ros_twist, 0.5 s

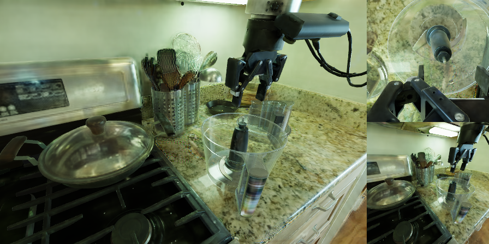R 472 189 221, 10 -1 -99, 2 100 -1, 70. Camera 199 506 366, 78 -42 -45, -48 -88 -1

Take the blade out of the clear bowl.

twist: {linear: {x: 0.000, y: 0.000, z: -0.001}, angular: {x: 0.00, y: 0.00, z: 0.00}}
gripper: {position: 0.070}
